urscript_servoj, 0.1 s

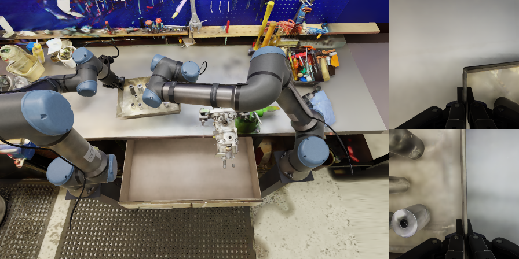R joints -20 -133 -61 119 -86 -110, 357 33 103, 15 22 -96, 1 -98 -22, 4. L joints -88 -93 -126 -41 77 -1, 476 346 104, 17 -22 -96, 1 -97 23, 4. Camera -278 -10 1069, 44 -2 -90, -7 -100 -1
servoj([-0.3415, -2.3180, -1.0630, 2.0740, -1.4989, -1.9279]) # right
rq_move(244) # right
servoj([-1.5294, -1.6276, -2.1952, -0.7235, 1.3389, -0.0160]) # left
rq_move(243) # left

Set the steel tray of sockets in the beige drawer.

servoj([-0.3159, -2.2975, -1.0628, 2.0556, -1.4890, -1.8917]) # right
rq_move(254) # right
servoj([-1.5217, -1.5864, -2.2001, -0.7615, 1.3383, 0.0062]) # left
rq_move(254) # left
